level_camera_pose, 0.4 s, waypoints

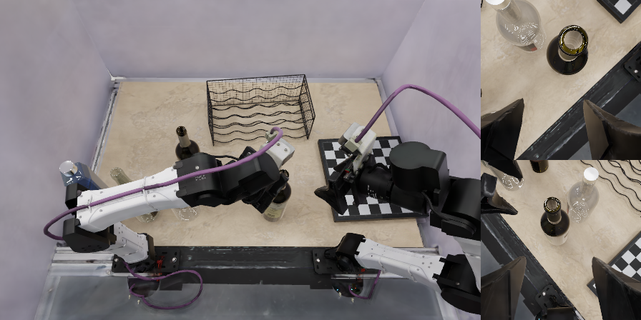R 192 573 267, -65 53 55, 65 2 76, 73. L 46 657 289, 48 72 51, 72 1 -69, 63. Camera 949, 0 88 48, 100 0 0
R548643317435553555565502576073 L512664322548572551572501431063

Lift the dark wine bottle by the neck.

R547646317437557552564500577074 L517661321555568549566501425062
